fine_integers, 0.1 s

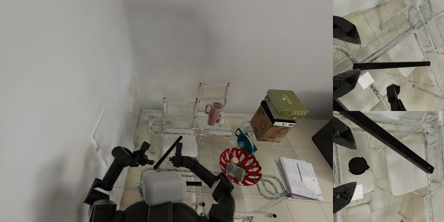R 553 -85 43, 47 -3 -88, -9 -100 -1, 71. L 500 131 135, 47 -32 -82, -55 -83 1, 55. Camera -119 -22 1303, 70 3 -71, 6 -100 1
55313,-8539,4254,30296,-1316,7617,7145,49964,13134,13495,27175,-8163,8527,5474

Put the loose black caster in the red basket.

55697,-8540,3675,30290,-1321,7612,7200,49967,13133,13502,27171,-8165,8518,5502
